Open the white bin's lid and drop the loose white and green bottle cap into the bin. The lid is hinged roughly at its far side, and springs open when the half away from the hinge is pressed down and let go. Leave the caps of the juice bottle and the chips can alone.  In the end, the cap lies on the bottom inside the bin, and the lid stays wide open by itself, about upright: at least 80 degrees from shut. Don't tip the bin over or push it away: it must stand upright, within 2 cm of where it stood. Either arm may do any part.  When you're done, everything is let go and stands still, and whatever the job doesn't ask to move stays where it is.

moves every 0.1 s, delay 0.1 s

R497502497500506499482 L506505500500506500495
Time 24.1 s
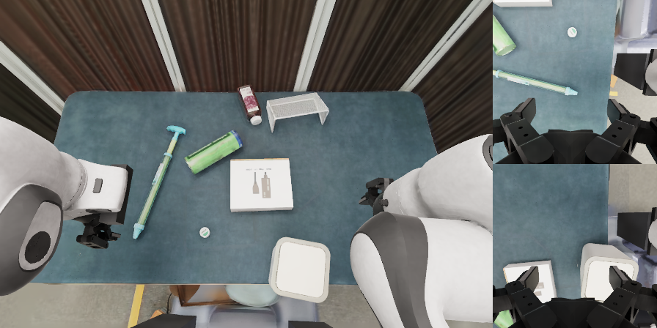C567 R560640273498600501492501400085e553557154 L434639279501600501498501400085e429557160

R494503494501512498482 L513510501500513500495
R486507486501519496469 L530523502500520500492
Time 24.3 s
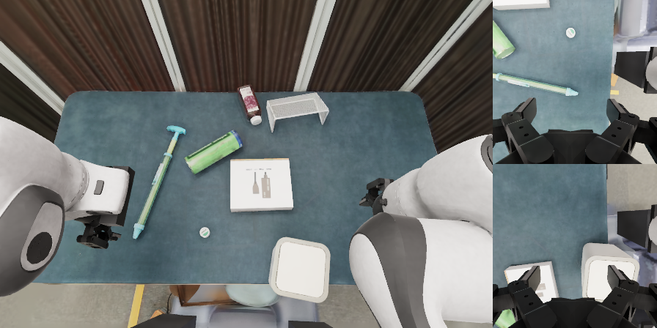C567 R559641272499600501484501401072e552557152 L436640279501600501489501401080e428556160

R480510481501523495478 L541532503500524500495
R473515474500527494469 L550540503500528500491
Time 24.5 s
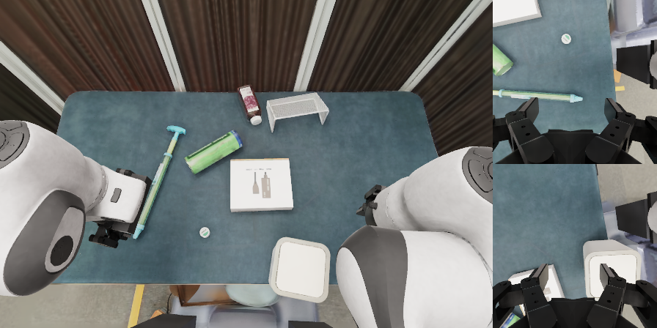C567 R556642268503600502467503406054e550560149 L444647279501600501471501404075e426555164

R469517471500530494478 L550541504500531500495
R469520469499532494469 L545546504500533500492
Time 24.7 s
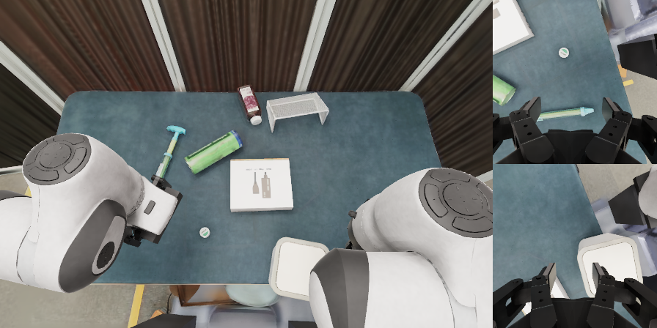C567 R549646262508600500447504415036e546563144 L455655279501600500450501414070e425553170

R469522469498533493478 L540551504500534500500
R471526472497534494473 L526559503500534500491
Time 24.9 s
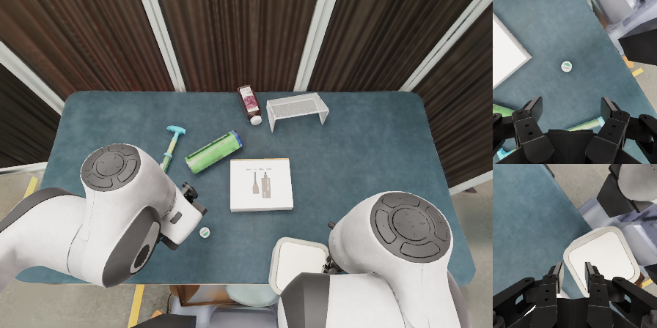C567 R543651256512599496428506430018e543566140 L463665280500600500429500429065e426550180

R472528475497534494482 L517562503500534500500
R479528481496533495490 L506563503500531500500
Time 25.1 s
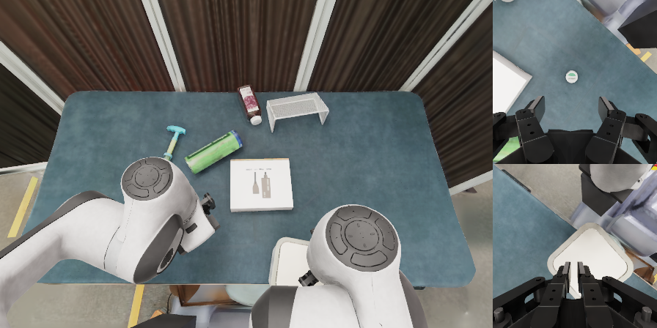C567 R537656250514599491413508451002e540568140 L467678280500600500413500450061e429548191

R484527485495531495500 L502561503501528500500
R489523492495527497500 L499550502501522500500
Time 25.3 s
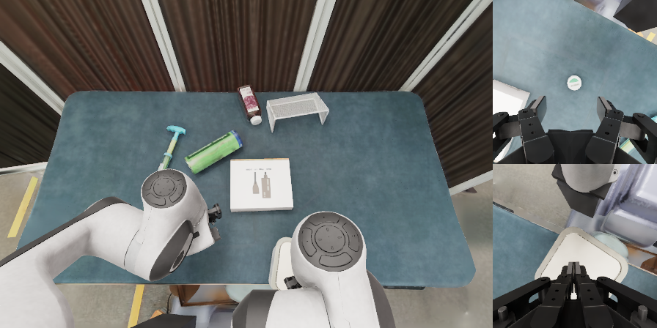C567 R534662247515598484405510472002e537566142 L467691280500600500405499469061e433549203

R491519494496525498500 L500540502501518500500
R494512497497519498499 L500524502500511500500
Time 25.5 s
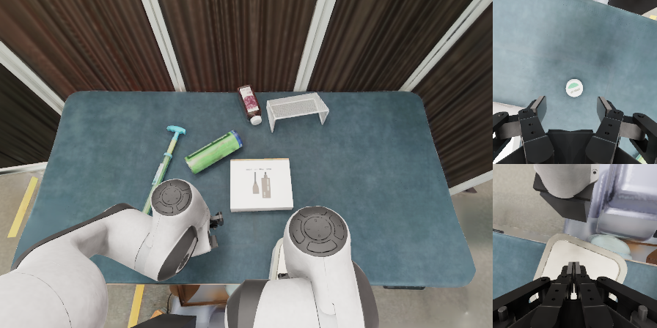C567 R532666245513597478401511490002e534565146 L467700280500600500402500483061e437550212

R496508498497515499499 L500516502500504500500
R497503500499508500499 L500506501
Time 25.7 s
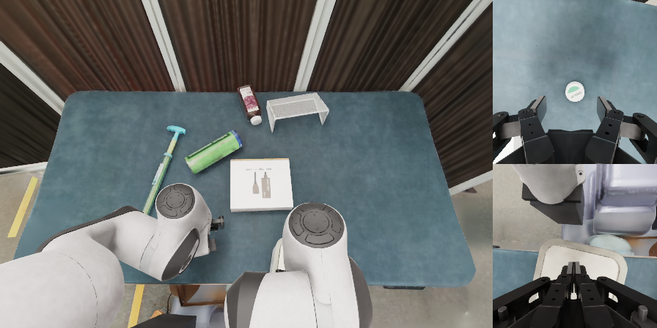C567 R532668245512596475401512501002e532563148 L467703280499600500401499486061e439551216

Re494501502 L501502501
Re495503498
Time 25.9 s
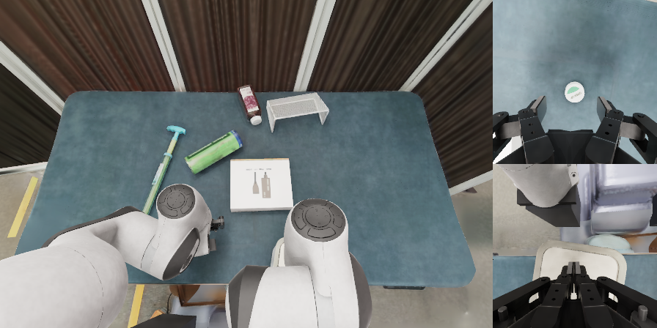C567 R531668245511596475401512503002e531563149 L467704280499600500401500486061e439551216

hold
hold
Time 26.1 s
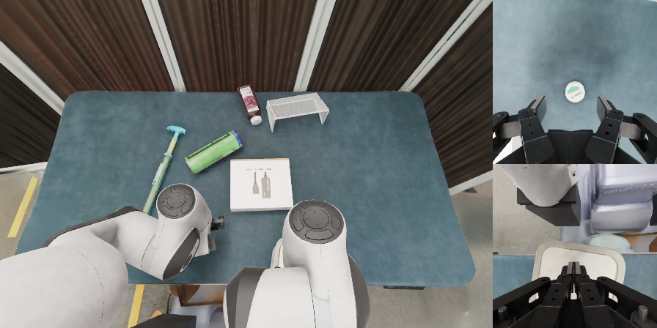C567 R531668245511596475401512503002e531564149 L467703281500600500401500486061e439551216

hold
hold
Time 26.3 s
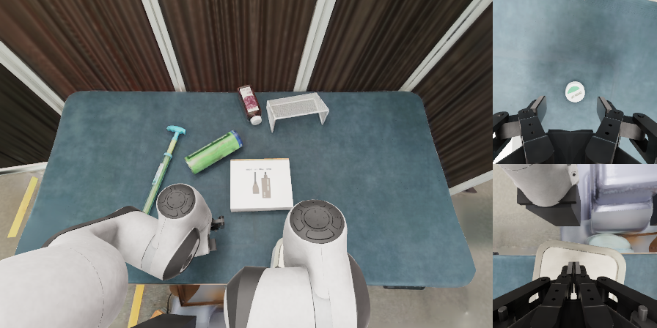C567 R531668245511596475401512503002e531564149 L467703281500600500401500486061e439551217

hold
R500503500
R500506500
R500508501
R500508501
